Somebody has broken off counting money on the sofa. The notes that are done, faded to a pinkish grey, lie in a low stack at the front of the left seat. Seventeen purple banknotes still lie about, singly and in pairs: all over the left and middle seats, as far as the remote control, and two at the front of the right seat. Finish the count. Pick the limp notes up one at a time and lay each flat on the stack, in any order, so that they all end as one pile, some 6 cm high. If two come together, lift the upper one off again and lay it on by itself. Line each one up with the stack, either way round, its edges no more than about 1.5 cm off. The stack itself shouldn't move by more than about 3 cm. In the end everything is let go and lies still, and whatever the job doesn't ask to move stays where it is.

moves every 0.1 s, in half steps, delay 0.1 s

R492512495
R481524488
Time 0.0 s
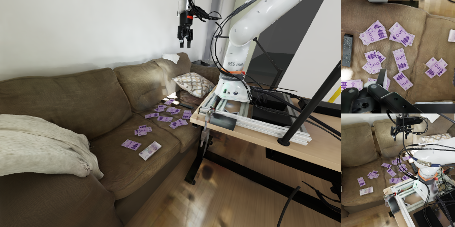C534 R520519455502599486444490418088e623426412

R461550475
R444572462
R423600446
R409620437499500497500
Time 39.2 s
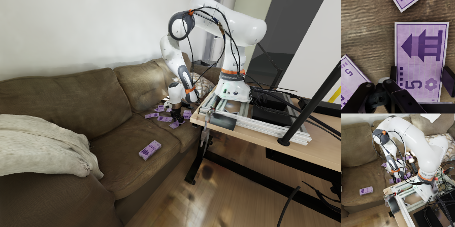C534 R511656444511599503561496421062e508488434

R499466502500500500460
R490434486
R481408471500496500490
R454402430499494502490
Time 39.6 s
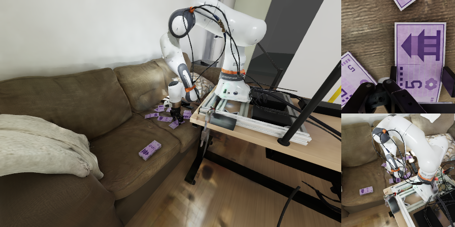C534 R510651443510599503561496421062e509483433

R435406394498490503490
R418428365498486503490
R411448350500486504490
R406468347500486504490
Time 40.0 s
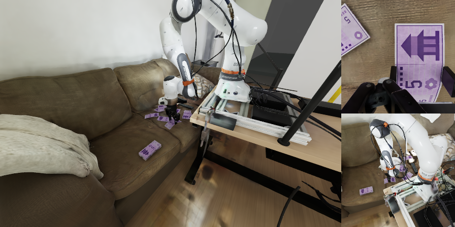C534 R498640425507600501566496425062e512472427

R399480350498486506490
R395490352500486507490
R390494356499486509490
R390498356500486507490
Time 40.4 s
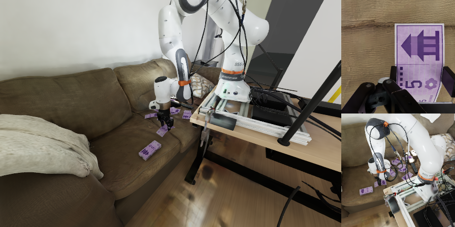C534 R484636401504600500571497430062e514468417

R390504353498488506490
R397526363500492504490
R404550375500494504490
R430582413
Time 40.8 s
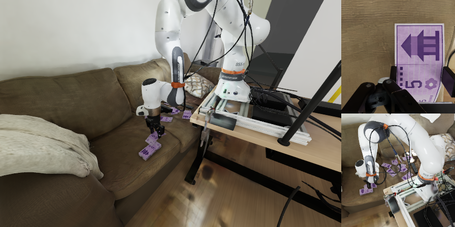C534 R470633380501600499575499434062e515471410

R453606444
R472606473
R480594490
R483566496
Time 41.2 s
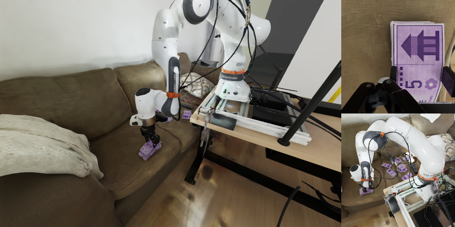C534 R466643374501600499576499435062e514480406

R483544496
R485528498
R487520499
R491520499
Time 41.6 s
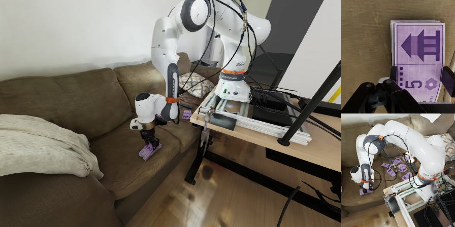C534 R465646373501600499576499435062e513485405

R493520500
R494520501
R497516501
R496510500
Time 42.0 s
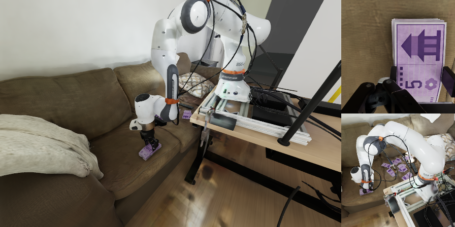C534 R464648374501600499575499434062e513486405

R497502498
hold
R498496499
R502496501
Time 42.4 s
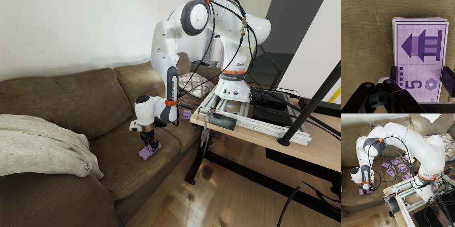C534 R464649373501600500576499435062e513488404

R501496503
R502496501
R502496501
R502496501
R502496501
R502496501
R502496501500500500526
R502496501500500500526
R503478502500500500526
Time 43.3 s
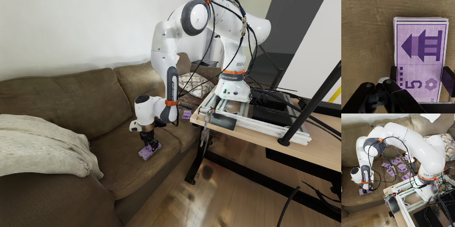C534 R464649373500600500576499435068e513487404

R504462505500500500520
R511448538500508500511
R519438574501518498500
R530450624500536496500
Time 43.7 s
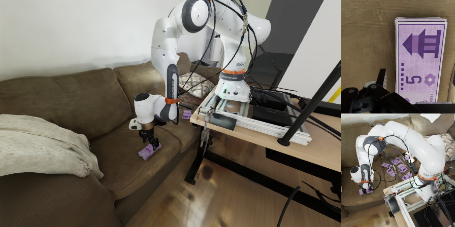C534 R464645376500600500575500433088e513483406

R541466659500550496500
R550484679502566494500
R553496684503576495500
R554502679503584495500
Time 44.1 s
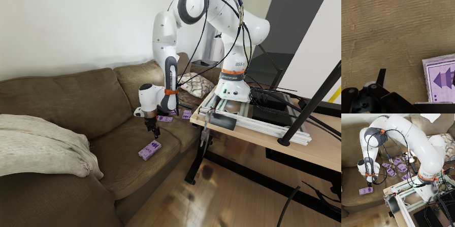C534 R468642403503600502554500416088e512477416

R551502673503586495500
R549504669505588496500
R546504669505588496500
R543508667507582497500
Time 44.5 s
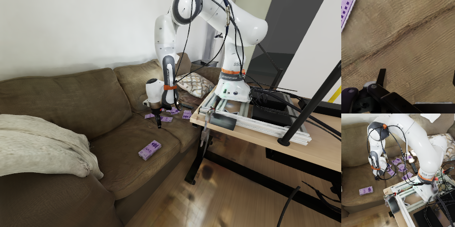C534 R475644431506600504514503401088e510476428

R542512665506578499500
R538530648504564500500
R535548631503554499500
R527572588502536501500
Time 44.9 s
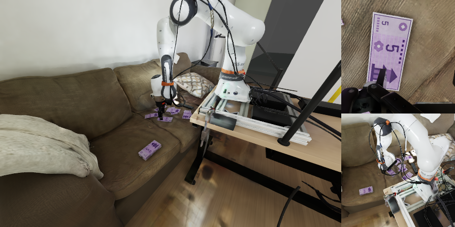C534 R482645457509599505481507402088e510478441

R514592552499522502500
R501590517499512502500
R494582498499508502500
R488560490499506502500
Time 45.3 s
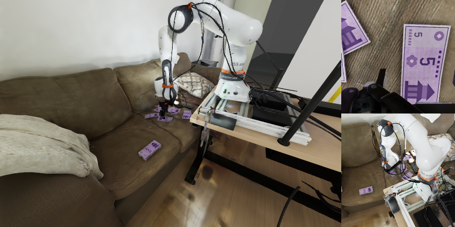C534 R486654466510599505474508404088e510484447

R486540489498506503500
R486526489498506503500
R486518489498506503500
R489516488499506502500
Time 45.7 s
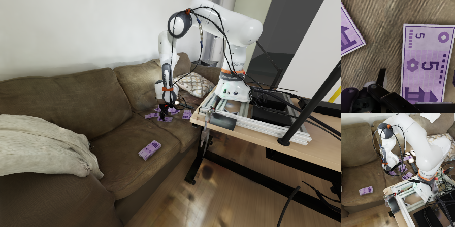C534 R485657466510599505474508404088e509489448

R490516489499506502500
R495516490
R497514493
R499508497
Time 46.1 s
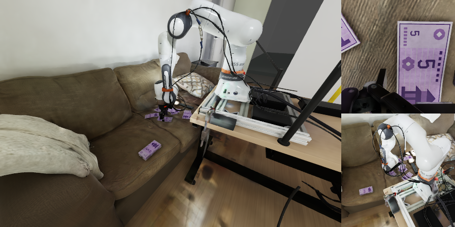C534 R484659464509599504471507404088e509490447

hold
hold
hold
hold
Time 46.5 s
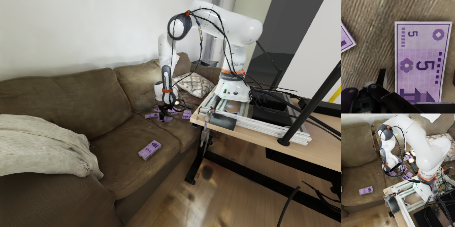C534 R484660464509599504471507405088e509491447

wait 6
R502496501500500500483
R502496501500498500483
R502496501500498500460
R502498501500500500460
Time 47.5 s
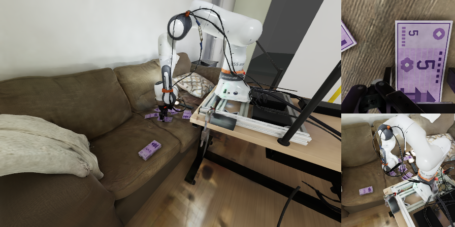C534 R484660464509599504471507405068e509491448

R503498499500500500460
R505500503500500500460
R505484503500500500460
R502468501500500500460
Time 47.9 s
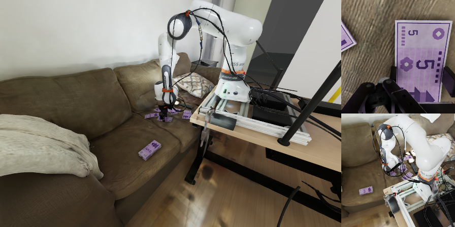C534 R484659464509600504471507405062e509489448

R498438485500494500490
R493410470498490499490
R485402424497474501490
R479400380496462500490
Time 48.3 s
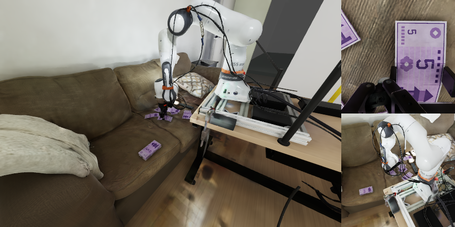C534 R482651462507600504474506404062e510483445

R475420342494446498490
R475440323494434498490
R476458318494426498490
R474468325494422498490
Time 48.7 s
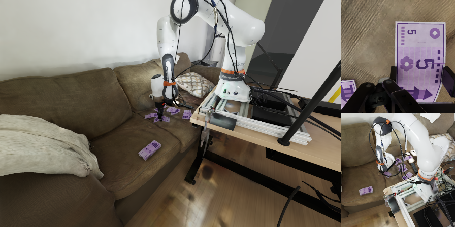C534 R477642437504600502502502400062e511474434

R473474331496418500490
R470474336497416498490
R464476337498418499490
R458478335500420500490
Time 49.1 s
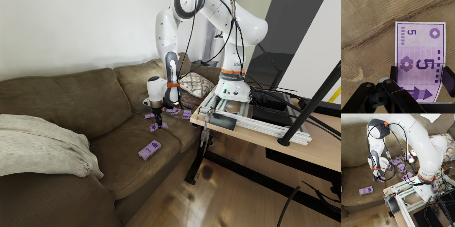C534 R473638411502600499542499409062e512472421

R456482334500428500490
R455488333502434501490
R458510350503450499490
R460532365503462499490
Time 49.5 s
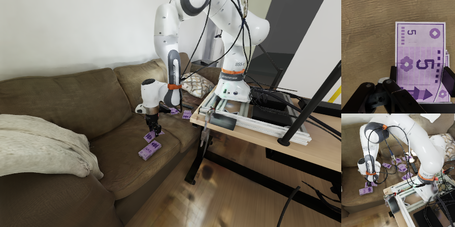C534 R468634385500600498569499427062e514472412

R471564408504476498490
R480590442504486498490
R486590474504492498490
R488580490504494498490
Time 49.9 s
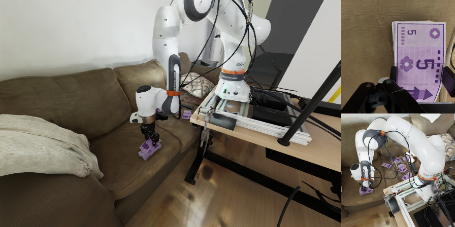C534 R466641374500600498574499433062e514478405

R485556493503494499490
R484534492
R487520491
R488514492
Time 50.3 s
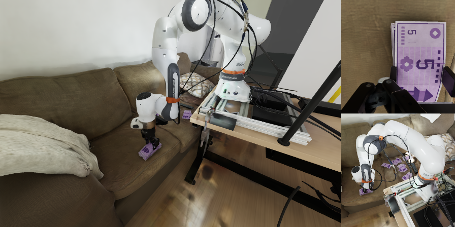C534 R465646374500600498575499433062e513484405

R491512492
R494512494
R498512496
R501508498
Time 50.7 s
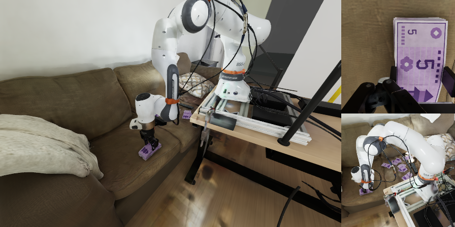C534 R464647373500600499576499435062e513486404

hold
hold
hold
R501496503
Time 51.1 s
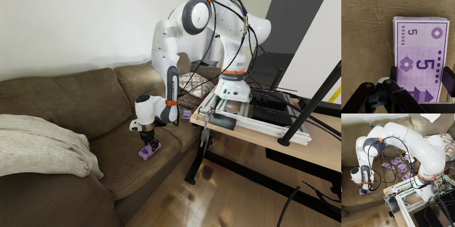C534 R464648373500600500576500435062e513487403

R502496501
R502496501
R502496501
R502496501
R502496501
R502496501
R503496499501502498526
R503496499501502498526
R502478501500500500526
R501462503500500500520
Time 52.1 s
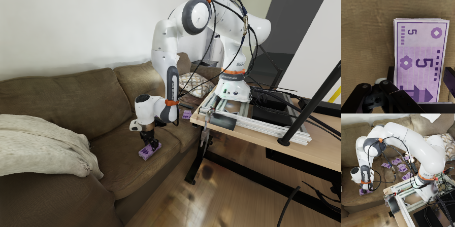C534 R464648373500600500576500435076e513486404

R497446538498504499511
R498438574499510497500
R494450629499520494500
R492466665499526494500
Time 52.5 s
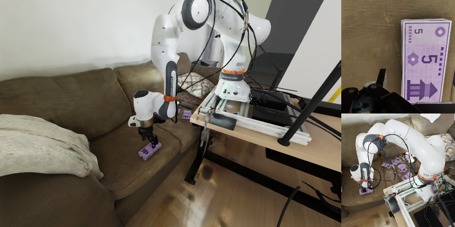C534 R461642380500600500573500431088e512481409

R492484687498534492500
R491498692498540492500
R490506686496544491500
R490508679495546492500
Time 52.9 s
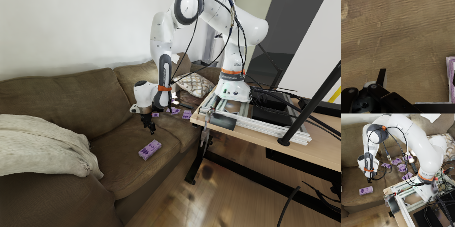C534 R458641411504600500558498418088e510478425

R486510674497546493500
R481512671497548493500
R475516669498548492500
R469520670498546492500
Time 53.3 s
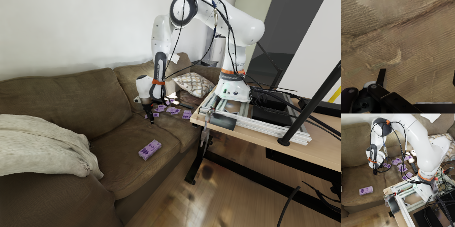C534 R457641439508600499535496407088e510479441

R468530672499542494500
R466538675500540496500
R470556661500532496500
R473572646499526497500
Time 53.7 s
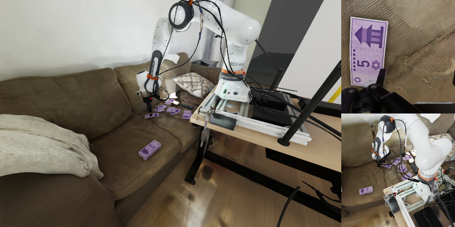C534 R454642466512599498515496401088e511483454

R479592600500516500500
R483606563499510502500
R489600529
R490586508
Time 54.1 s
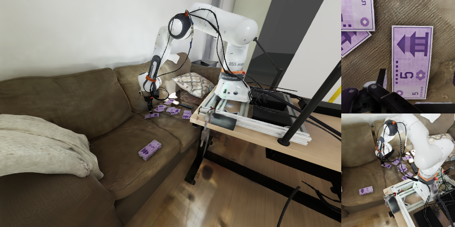C534 R454652479513599496507495400088e512493460

R489560502
R486538503
R486522503
R486516503
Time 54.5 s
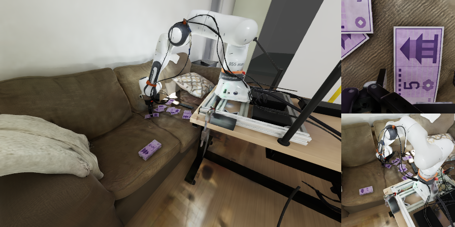C534 R453658480512599496507495400088e512500461

R492514502
R493516500
R496516500
R498512499
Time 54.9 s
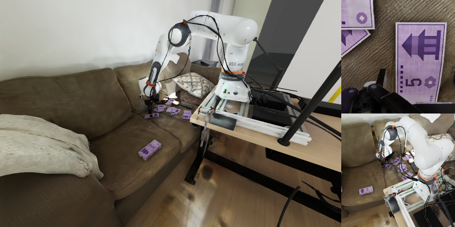C534 R452659480512599496507496400088e512501461

R498508499
hold
hold
hold
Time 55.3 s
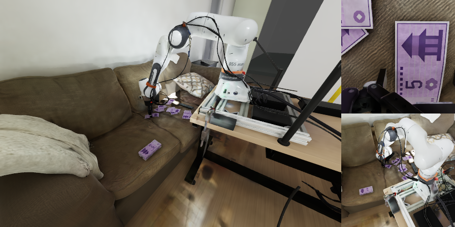C534 R452660480512599496507495400088e513503461

R502496501
R502496501
R503496499
R503496499
R503496499
R503496499
R503496499
R503496499500500500483
R504496500500500500483
